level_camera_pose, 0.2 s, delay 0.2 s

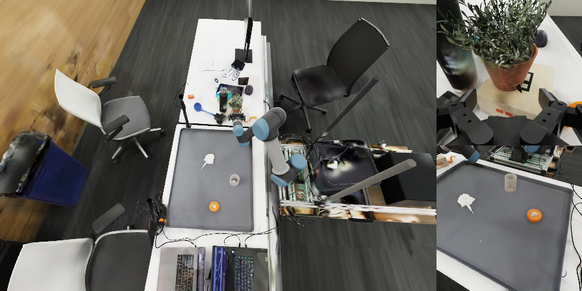R 157 1410 1011, 3 49 87, 100 0 -3, 85. Camera 1502, 0 89 45, 100 0 0
R539852503503549587600500497085

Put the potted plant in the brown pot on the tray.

R539853507503549587600500497085
